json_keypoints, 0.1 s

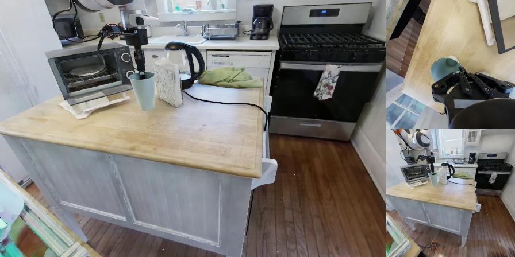R 551 3 146, -11 -7 -99, 69 71 -13, 4. Camera 25 -564 383, 70 47 -53, 53 -85 -5
{"arm": {"points": [564.0, 11.8, 265.4, 542.8, -5.0, 147.9, 559.2, 11.7, 144.9]}}

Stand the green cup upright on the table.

{"arm": {"points": [562.9, -36.5, 263.4, 547.1, -56.2, 145.6, 559.3, -40.6, 143.1]}}
